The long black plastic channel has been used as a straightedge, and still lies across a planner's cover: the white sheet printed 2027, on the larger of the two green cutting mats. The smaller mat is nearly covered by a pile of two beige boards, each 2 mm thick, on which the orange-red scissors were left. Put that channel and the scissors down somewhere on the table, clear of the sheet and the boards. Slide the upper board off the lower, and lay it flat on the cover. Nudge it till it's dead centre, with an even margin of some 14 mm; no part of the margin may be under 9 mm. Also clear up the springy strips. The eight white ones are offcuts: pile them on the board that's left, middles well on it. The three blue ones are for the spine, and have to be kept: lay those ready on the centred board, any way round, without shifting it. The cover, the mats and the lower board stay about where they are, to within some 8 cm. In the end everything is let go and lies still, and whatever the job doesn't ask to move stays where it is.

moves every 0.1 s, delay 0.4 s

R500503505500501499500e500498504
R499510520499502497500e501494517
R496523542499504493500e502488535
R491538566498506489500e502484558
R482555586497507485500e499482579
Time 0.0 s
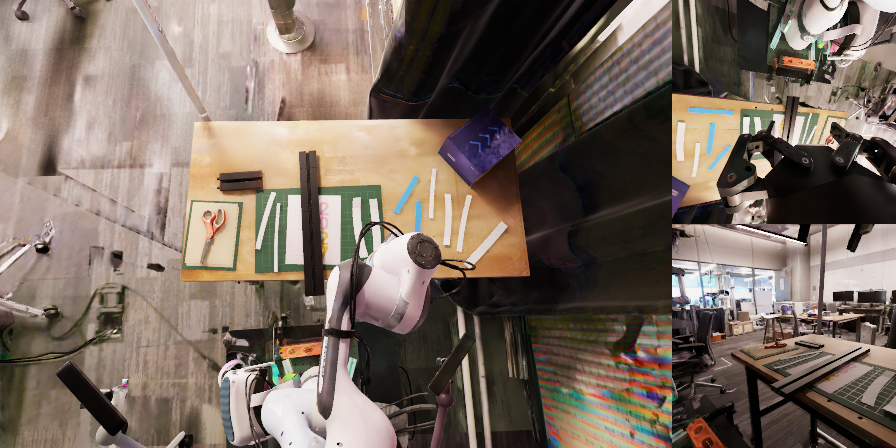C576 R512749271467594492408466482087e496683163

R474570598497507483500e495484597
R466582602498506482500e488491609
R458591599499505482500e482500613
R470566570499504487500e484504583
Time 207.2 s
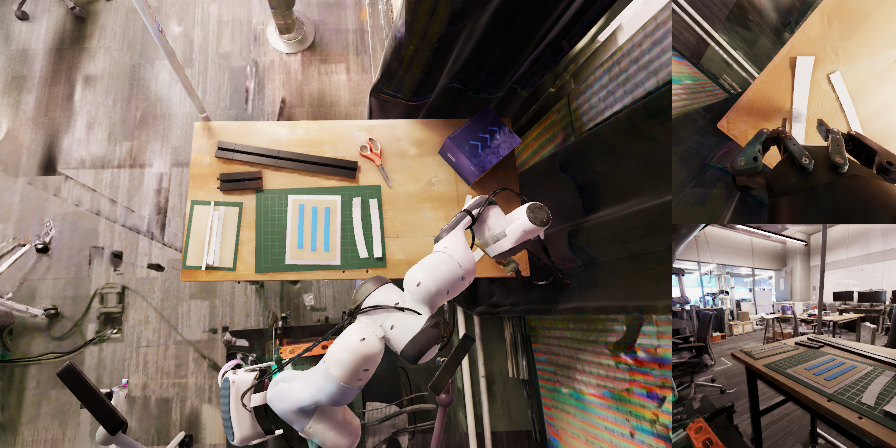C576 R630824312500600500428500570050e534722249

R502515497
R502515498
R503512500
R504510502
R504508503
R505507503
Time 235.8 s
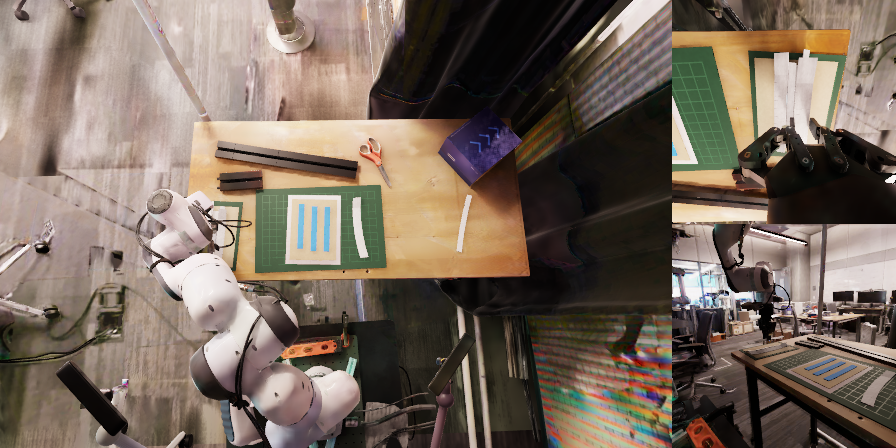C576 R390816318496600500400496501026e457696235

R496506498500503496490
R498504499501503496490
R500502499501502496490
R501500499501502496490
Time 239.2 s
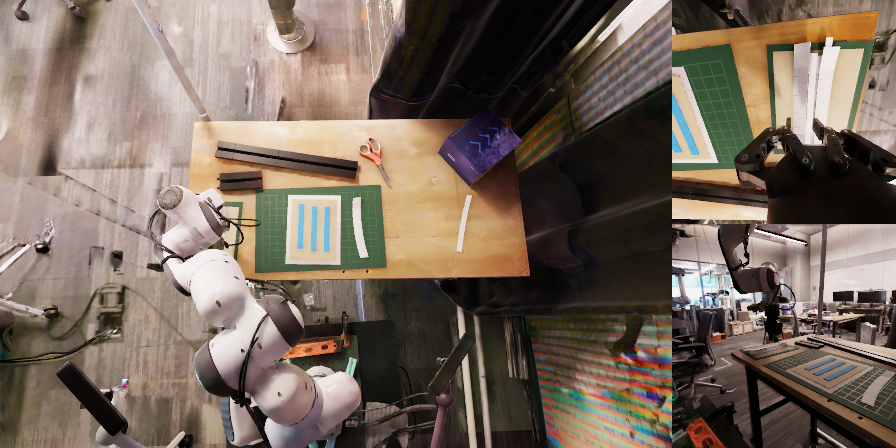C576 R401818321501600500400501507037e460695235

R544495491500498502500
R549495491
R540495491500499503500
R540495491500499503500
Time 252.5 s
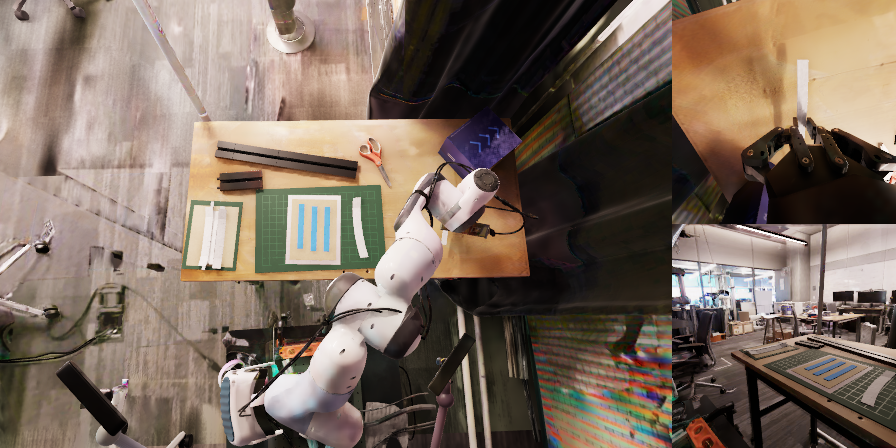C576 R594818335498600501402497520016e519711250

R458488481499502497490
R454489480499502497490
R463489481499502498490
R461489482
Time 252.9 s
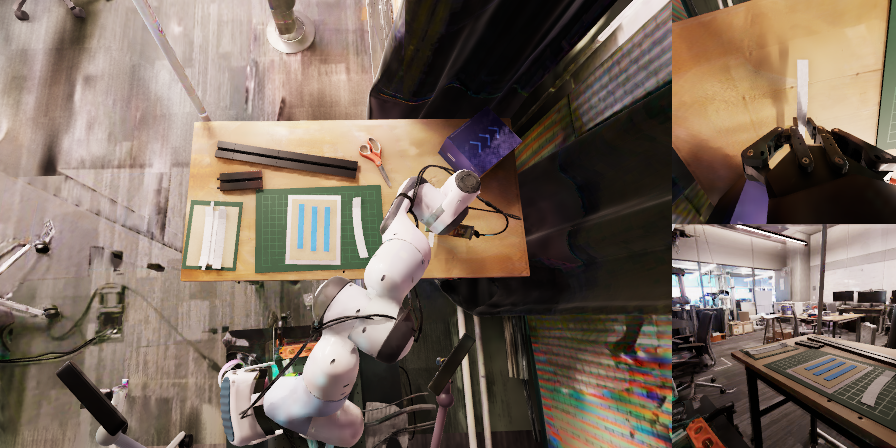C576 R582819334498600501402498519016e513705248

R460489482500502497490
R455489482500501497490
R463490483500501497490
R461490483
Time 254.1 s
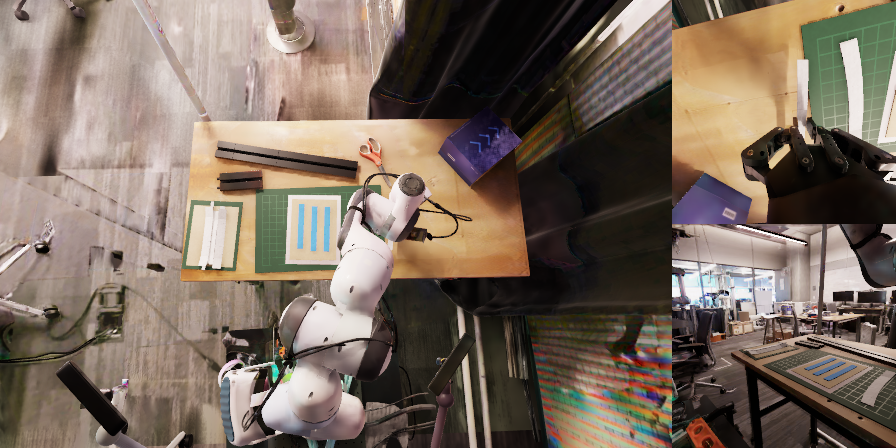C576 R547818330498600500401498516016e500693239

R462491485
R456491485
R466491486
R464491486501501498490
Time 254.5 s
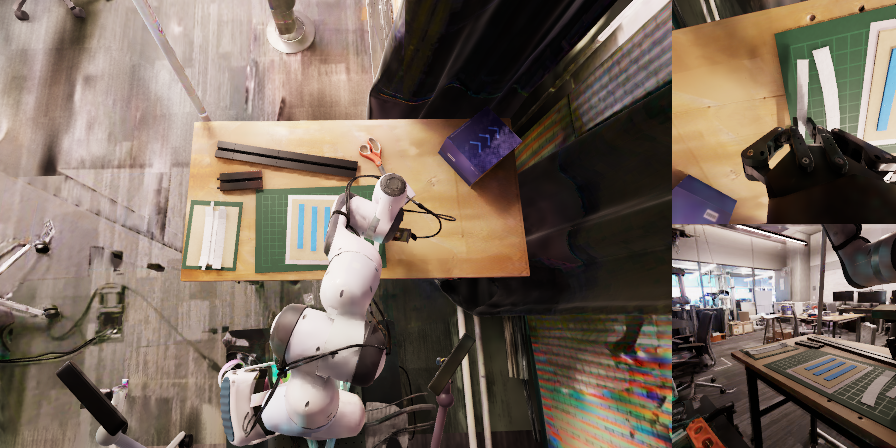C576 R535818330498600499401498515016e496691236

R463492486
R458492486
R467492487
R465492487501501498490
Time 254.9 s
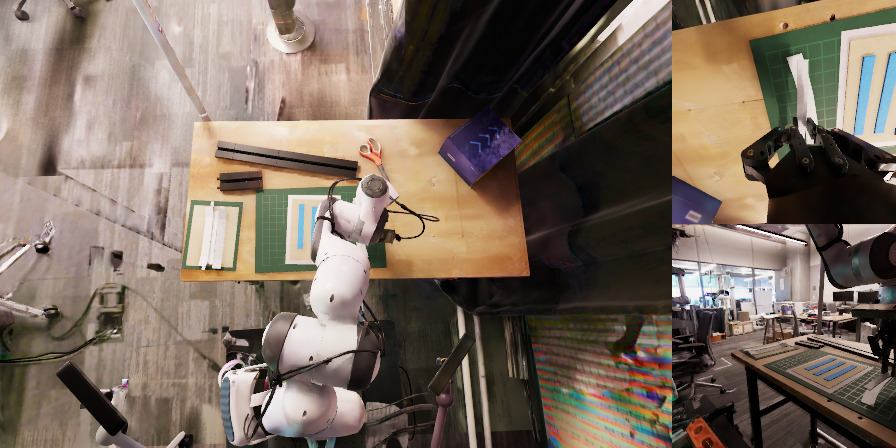C576 R523818329498600499401498514016e493689234

R464492486
R459492486
R468492487501501497490
R467492487501501497490
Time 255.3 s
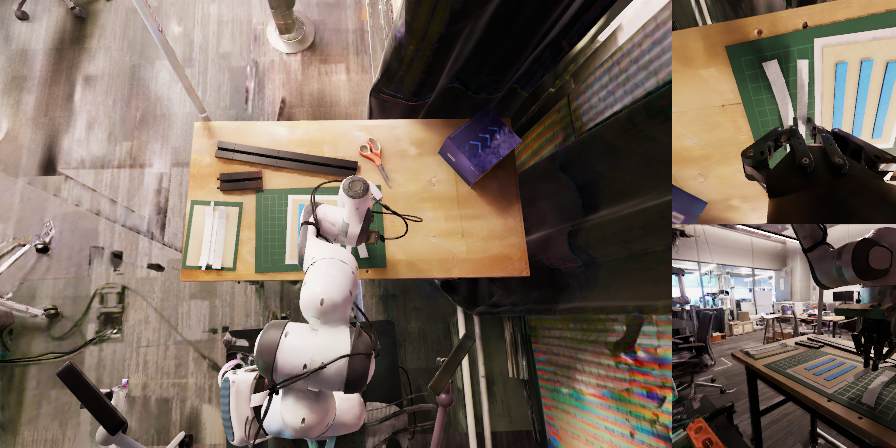C576 R512818328498600499401498513016e490687231

R465493487
R460493487
R469493488
R468493488501501498490
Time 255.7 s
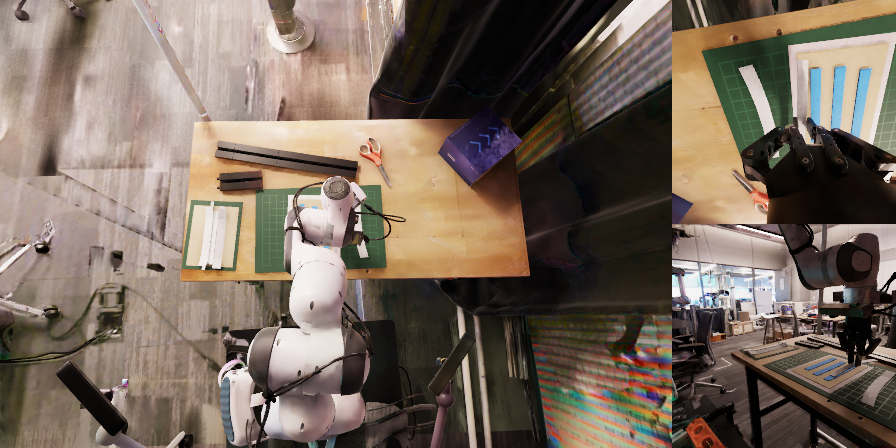C576 R500818327498600499401498512016e488686230

R467493489
R462493488
R471493489
R469492488502501498490
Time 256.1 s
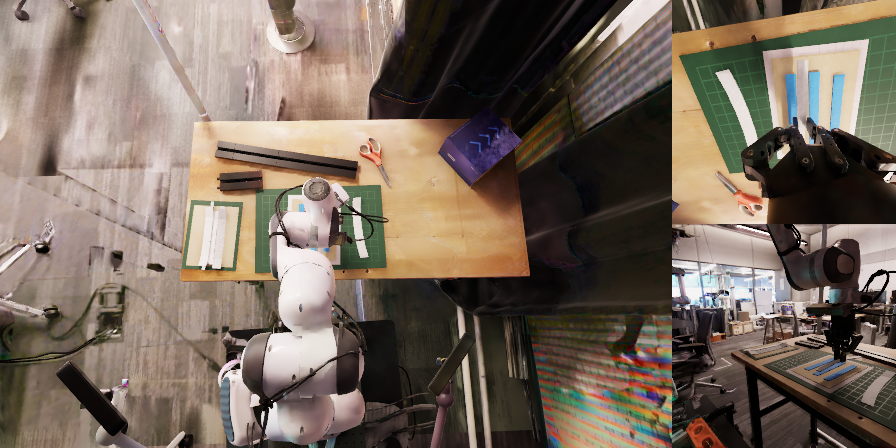C576 R488818326498600498401499511016e485686228

R468492488
R463492488
R472493489501501498490
R470493489501501497490
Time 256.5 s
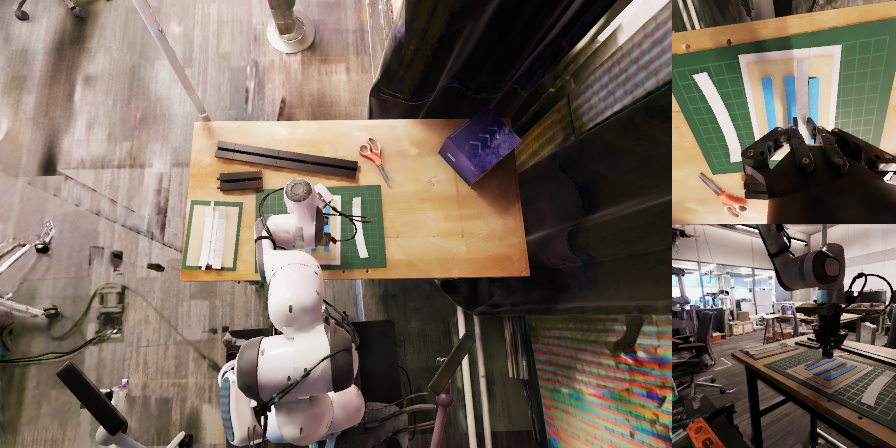C576 R475818325498600499400498510016e482685228

R469493490501501497490
R465493491501502497490
R472493493501502498490
R476493495501502498490
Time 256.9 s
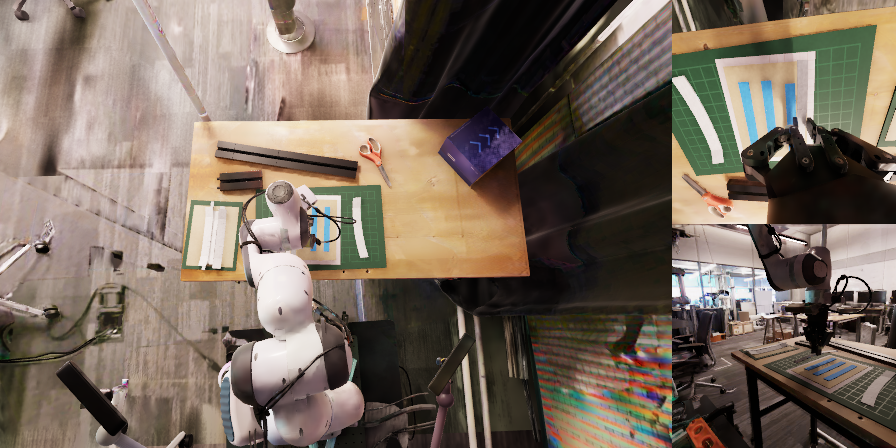C576 R464817323498600499400498508016e480685227

R481494497501502497490
R484494498501502497490
R486495498501502497490
R488496498500502497490
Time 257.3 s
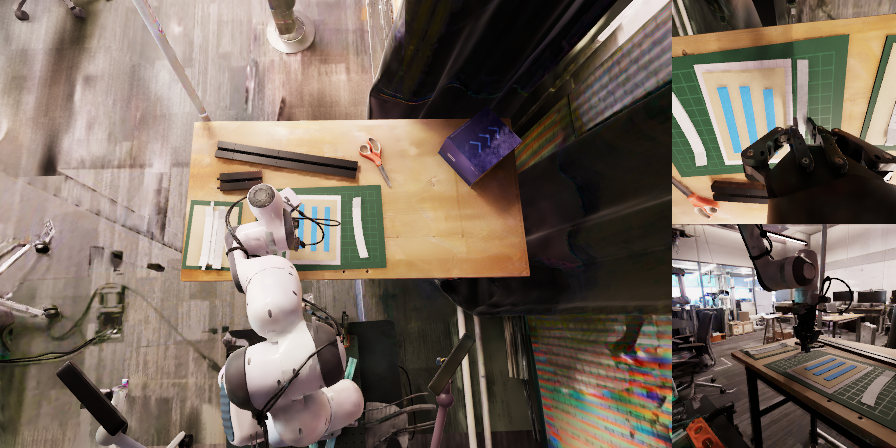C576 R453817321498600499400498507016e478685227

R492497499500502497490
R494498499500502497490
R495498499500502497490
R495497499500502497490
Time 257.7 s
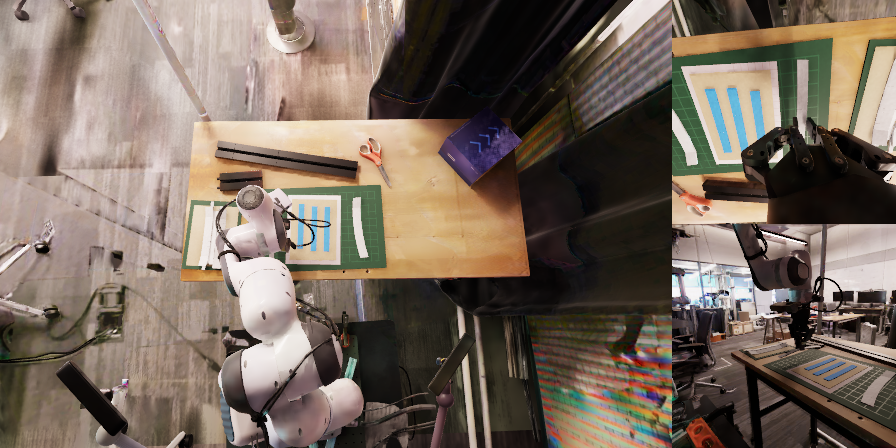C576 R446816320497600500400497507016e476685226

R494497499500502497490
R497497499500503497490
R500497499500503497490
R503497499500503497490
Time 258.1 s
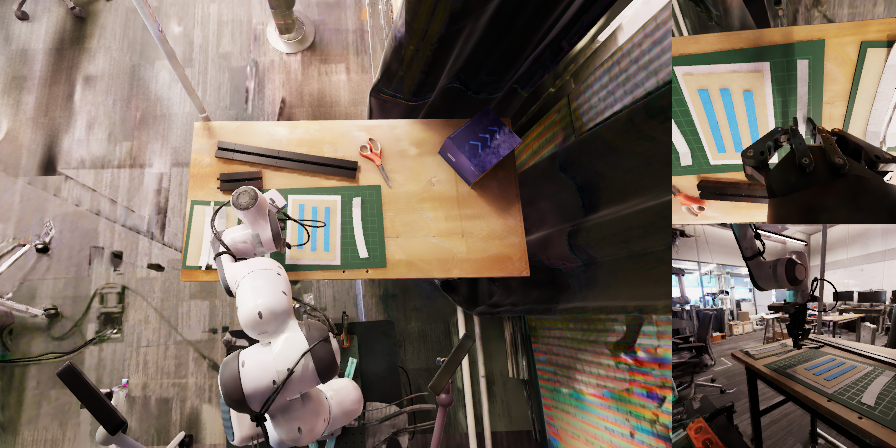C576 R443816320497600500400497506016e476686227

R504497499500502497490
R504497499500502497490
R504497499500502497490
R504497498499502497490
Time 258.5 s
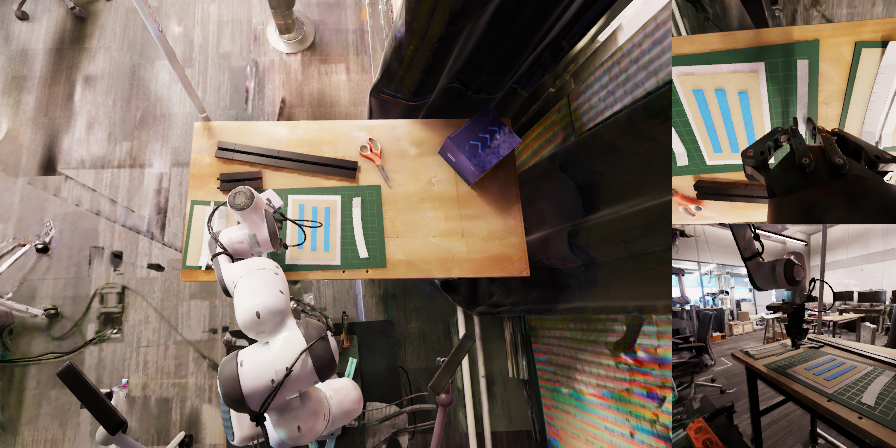C576 R441817320497600500400497506016e475686227

R503497498
R502497499
R502498499
R502499499
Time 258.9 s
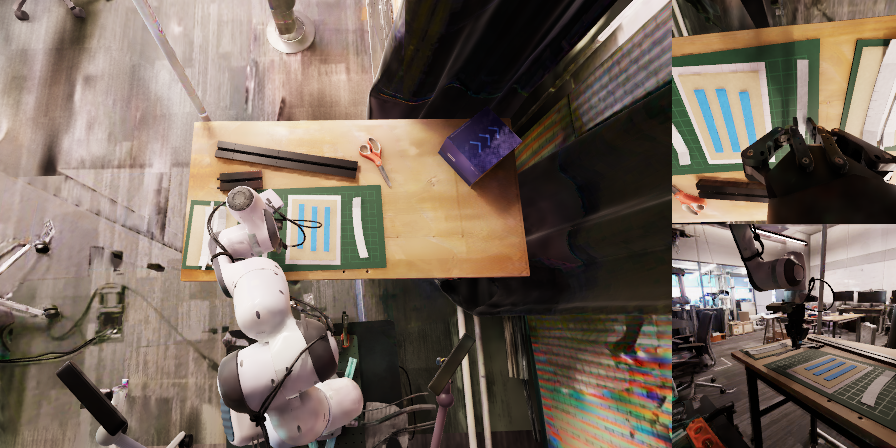C576 R441816320498600501400498507016e475686227

hold
hold
hold
hold
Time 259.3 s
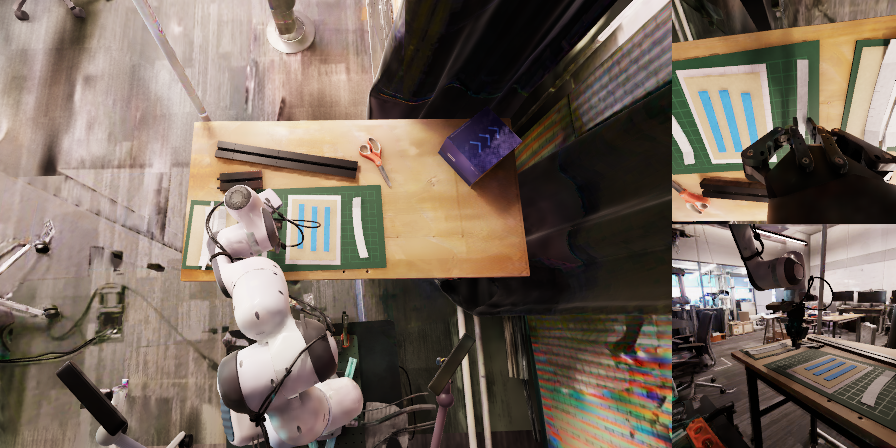C576 R441816320500600500400500508016e475686227

hold
R485499499
R470499498
R457499498500499500490
R463501499
R461503500
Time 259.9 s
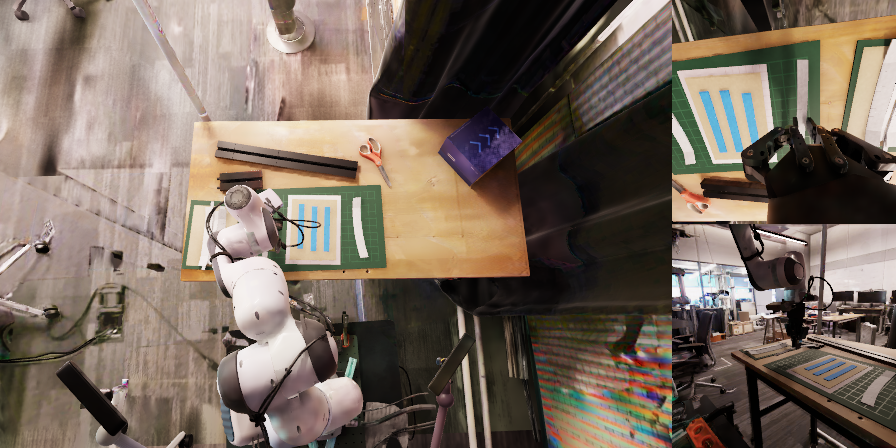C576 R441816320500600500400500508016e474686227

R460505502500499500490
R455506502
R464506503
R462506502
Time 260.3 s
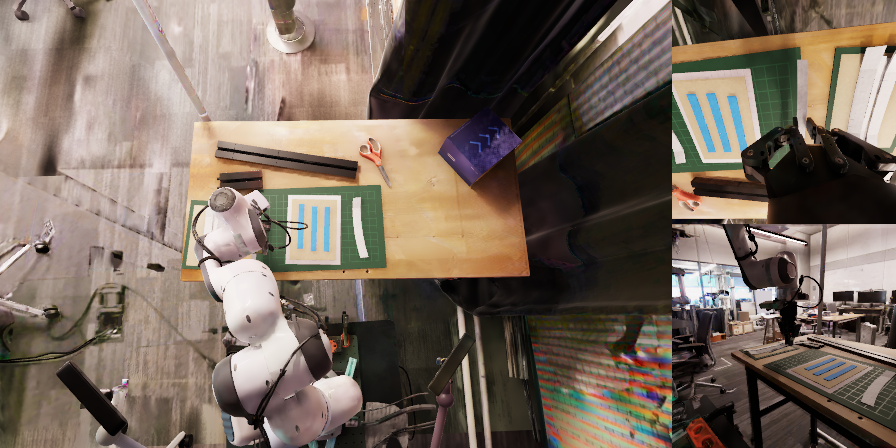C576 R430814318500600500400500507016e472687227

R460506503499499500490
R454505503
R463505503
R461506503
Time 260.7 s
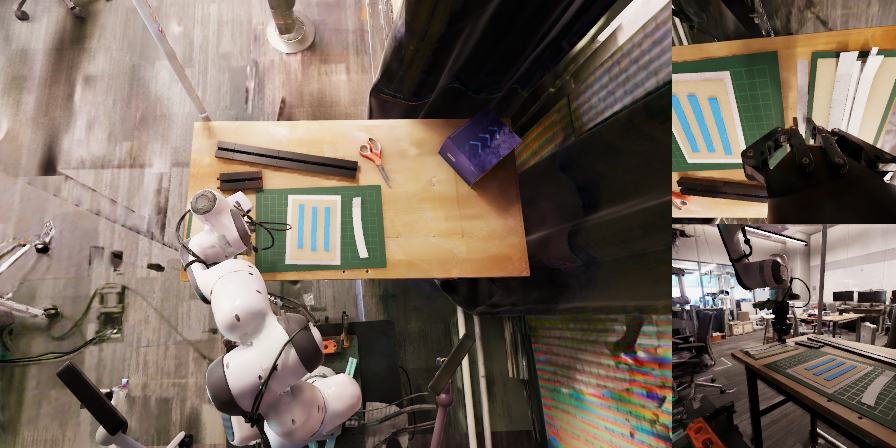C576 R420814317500600501400500506016e468688228

R459507503499499500490
R454507502
R458514502
R464522503
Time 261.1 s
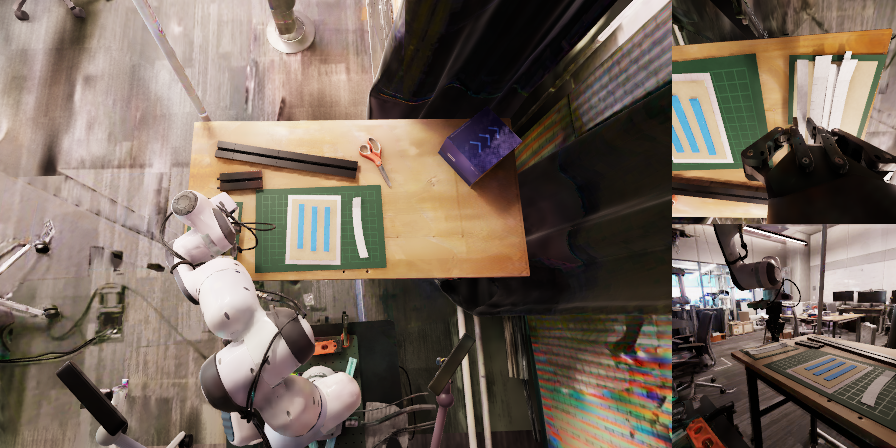C576 R409814316500600500400500505016e464690230

R478524504
R487523505
R493518506
R494513506
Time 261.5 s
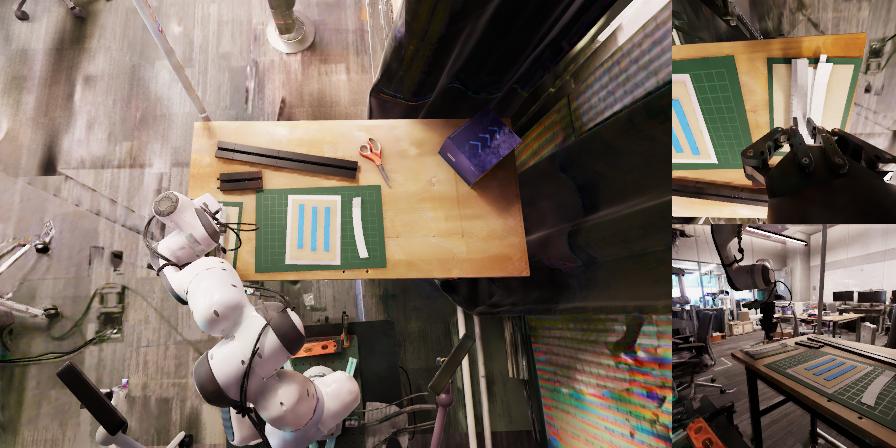C576 R397815316500600500400500504016e460693232

R494509506
R494508506
R495507505501500502514
R495506505501500502511
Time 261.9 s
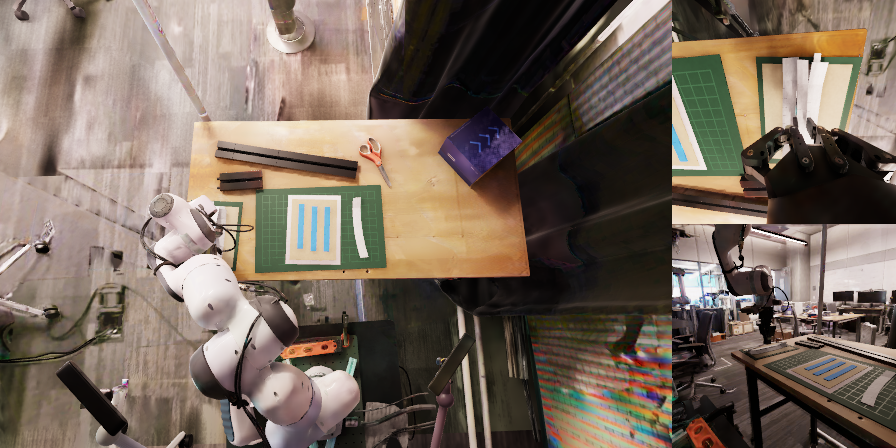C576 R394820315502600499400502504016e457696235

R495506505501500502511
R495506505
R504494504501500502524
R513482504500499501524
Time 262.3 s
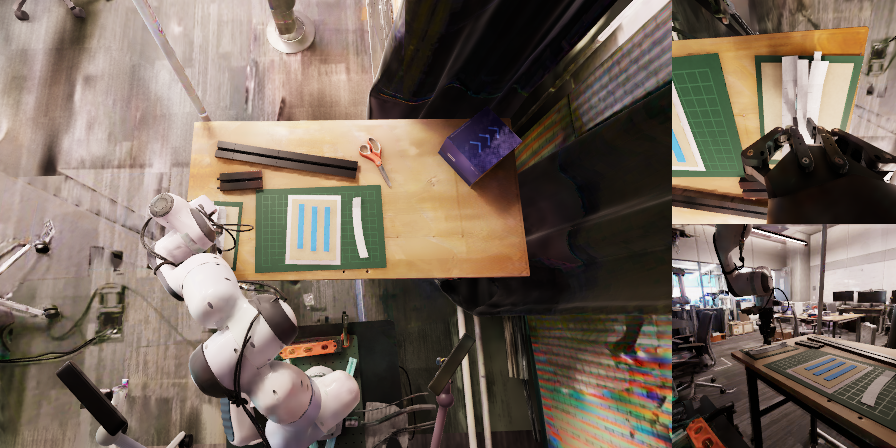C576 R394821316502600499400502504019e456697236

R529481503500499501521
R541482501500497501511
R551487496499496500500
R543491491499496500500
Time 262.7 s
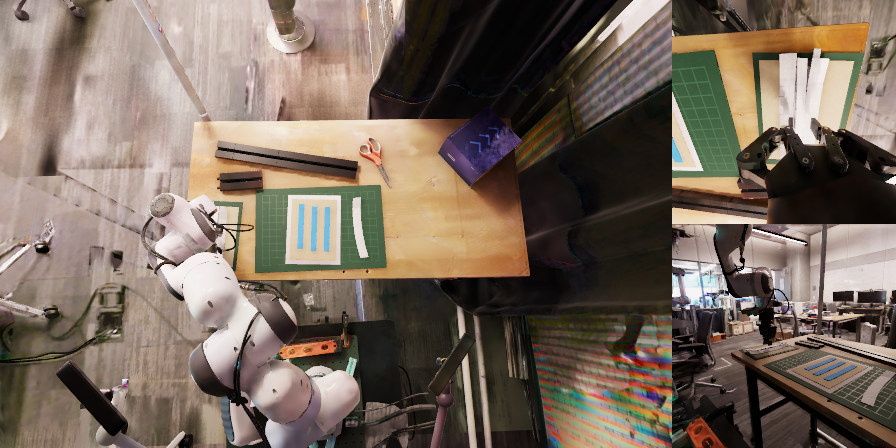C576 R394822317501600500400501504034e457697236

R544493489499496501500
R545494489500495501500
R550495490500495501500
R541495491500496501500
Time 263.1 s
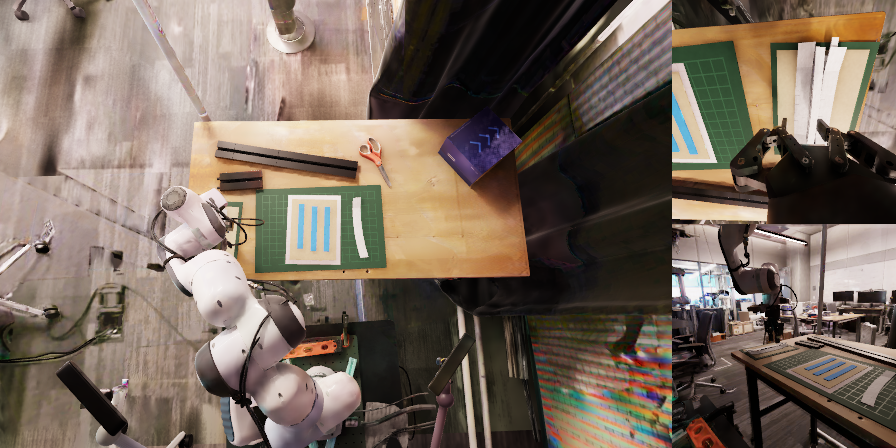C576 R403818321501600500400501505050e461695235

R542494491500496501500
R544494491500496502500
R549494491500495502500
R540495491500496502500
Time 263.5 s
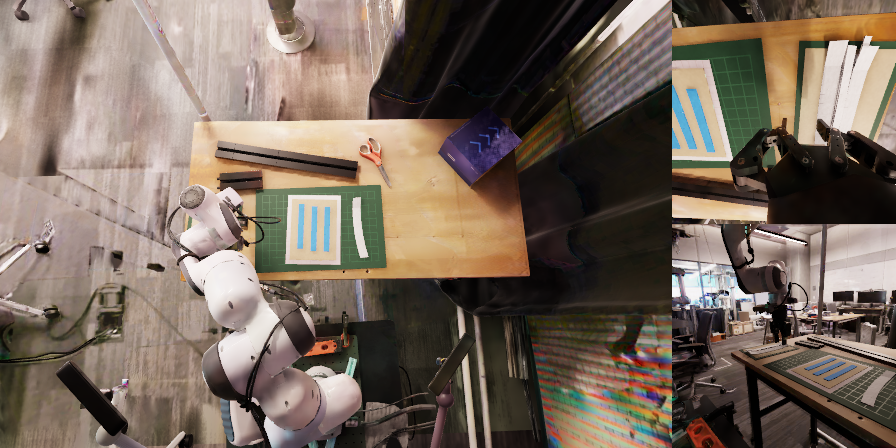C576 R415818321501600500400501503050e465692234

R541494490500496502500
R541494490500496502500
R546495490500496502500
R537495491500496502500
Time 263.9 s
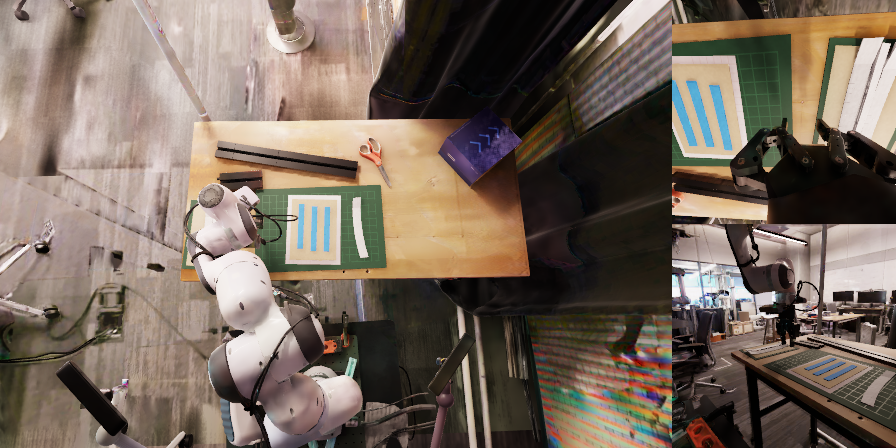C576 R429818322502600500400502501050e470690232

R539495491500496503500
R540495491500496503500
R545495491500496503500
R535495491500497503500
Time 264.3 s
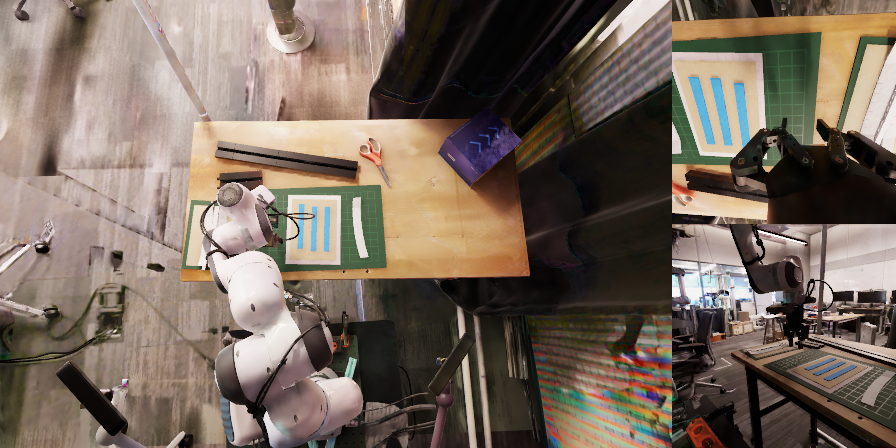C576 R440818323502600500400502499050e473688230

R536494491500497503500
R537494491501497503500
R542495492501496503500
R534495491500497503500
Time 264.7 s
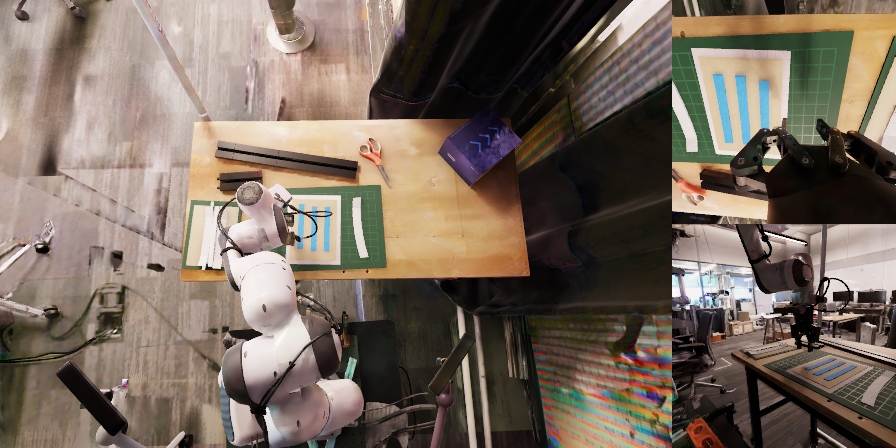C576 R452818324503600499400503498050e477687229

R535495491500497503500
R536495492500497504500
R541495492501496504500
R533496492501497504500
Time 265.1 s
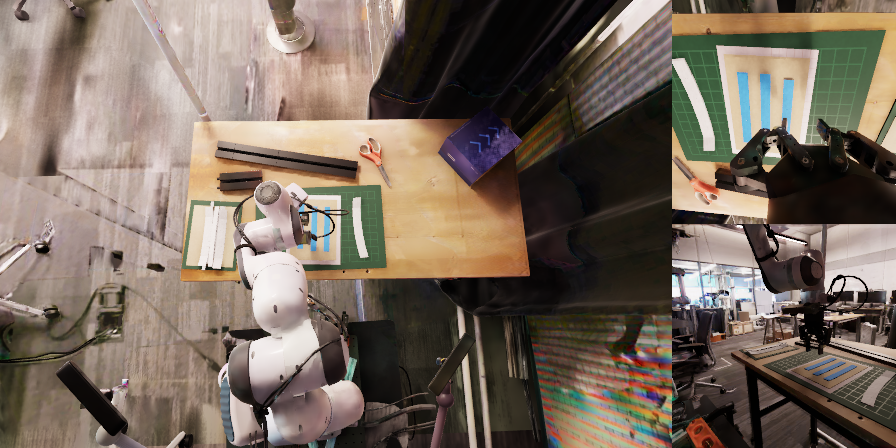C576 R466818325503600500400503496050e480686228

R534496492501497503500
R535496492501496503500
R540495493501496503500
R532495493501497503500
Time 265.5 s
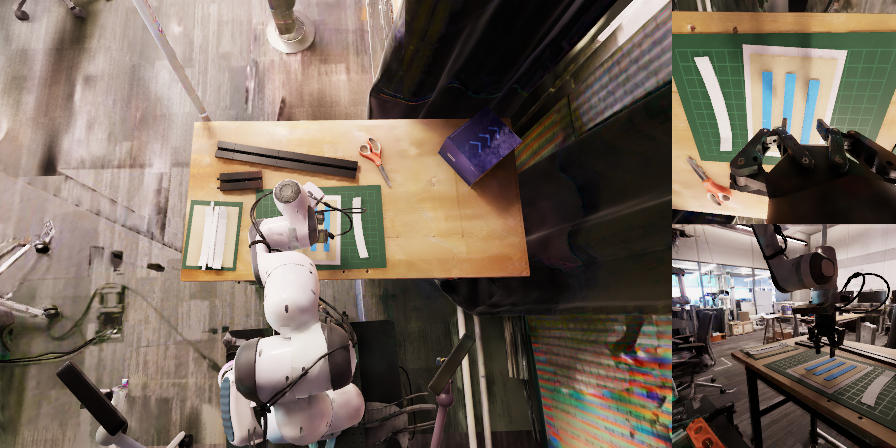C576 R476818325503600499400503495050e482686228

R533495493501497503500
R534496494501496504500
R539496495501496504500
R531496496501497503500
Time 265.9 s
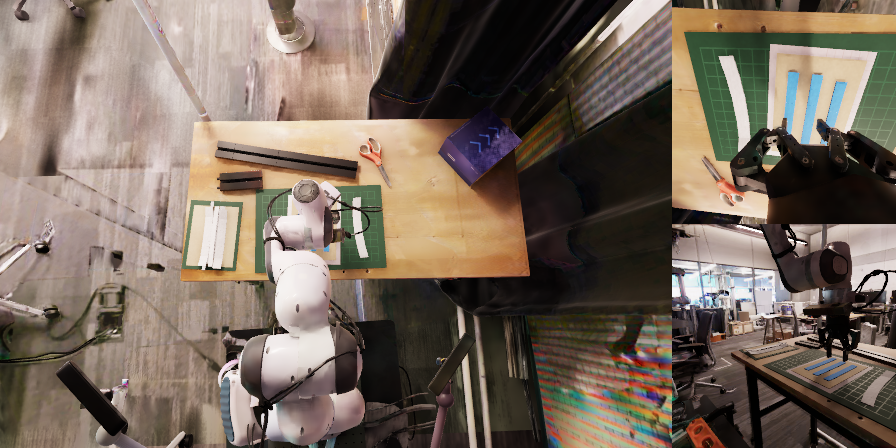C576 R488818326503600499400503493050e485685228

R532498497501497503500
R528501499501497503500
R528503501501497503500
R526504502501497503500
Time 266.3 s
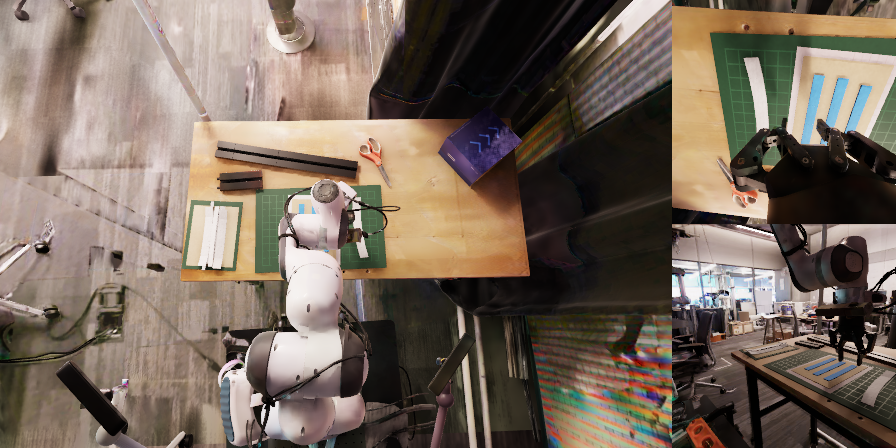C576 R500818325502600499400502492050e488685228

R521505503501498503500
R516506503501498502500
R512507504501498502500
R509507503501498502500
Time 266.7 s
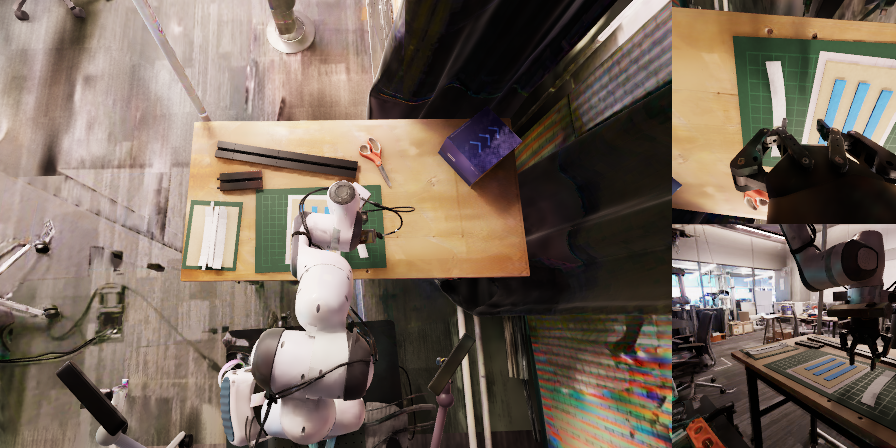C576 R510818325502600499400502490050e490686229

R509506503501498502500
R509506503501498502500
R509505503501498503500
R509505503501498503500
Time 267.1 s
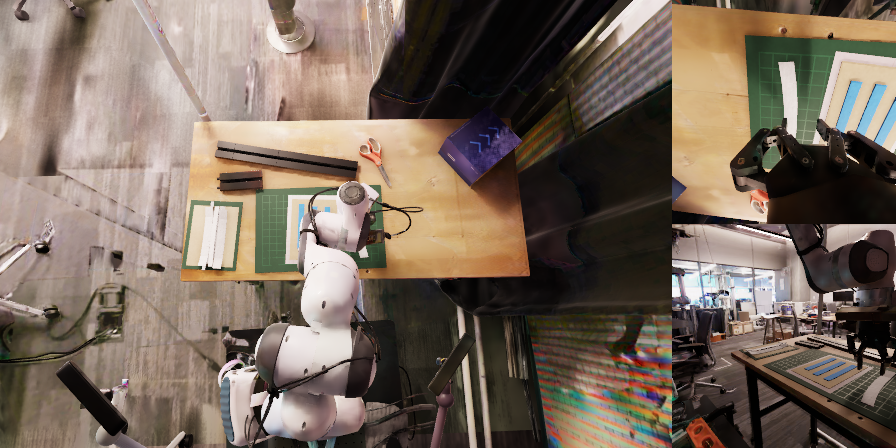C576 R514820325502600499400502490050e491687230

R506504503501498502500
R504502503501498502500
R501501502501498502500
R500500502502498502500
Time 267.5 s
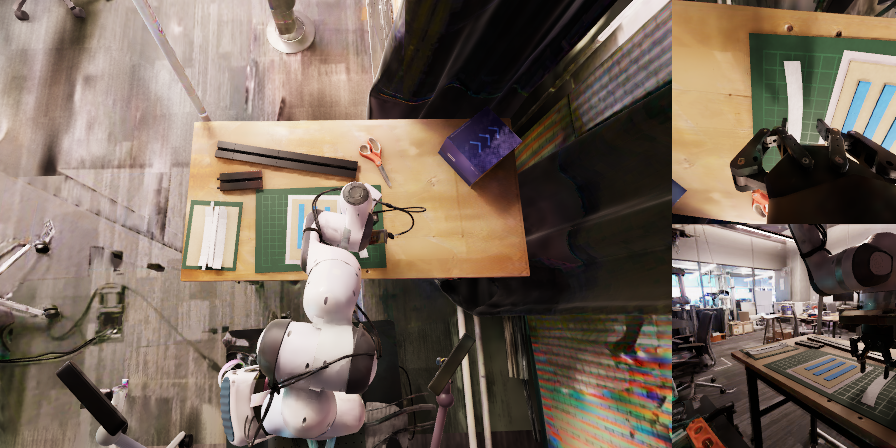C576 R517821325502600499401502490050e492687232

R500500502502498502500
R500500501501499502500
hold
hold
